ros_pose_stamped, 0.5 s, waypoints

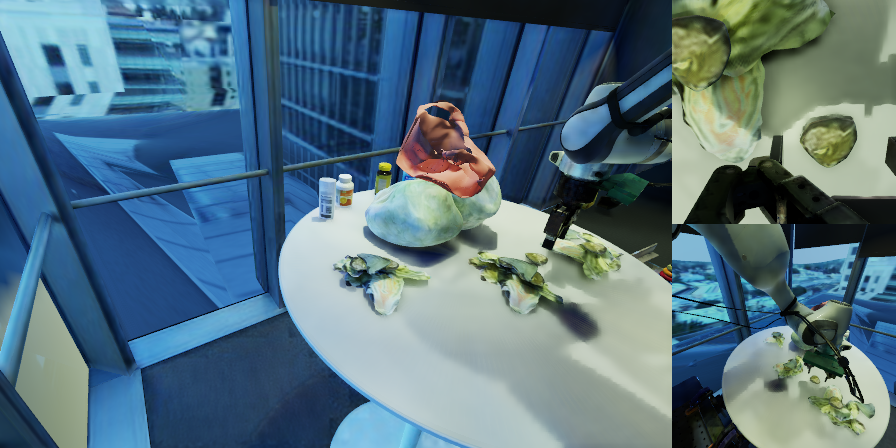R 586 -239 60, -1 1 -100, -16 99 1, 76. Camera 312 557 444, 73 -48 -48, -53 -85 5
pose: {position: {x: 0.5864, y: -0.2390, z: 0.0601}, orientation: {x: 0.080, y: -0.997, z: -0.004, w: 0.004}}
gripper: {position: 0.0760}

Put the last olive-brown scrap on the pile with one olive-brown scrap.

pose: {position: {x: 0.5981, y: -0.2305, z: 0.0288}, orientation: {x: 0.095, y: -0.995, z: 0.002, w: 0.001}}
gripper: {position: 0.0753}
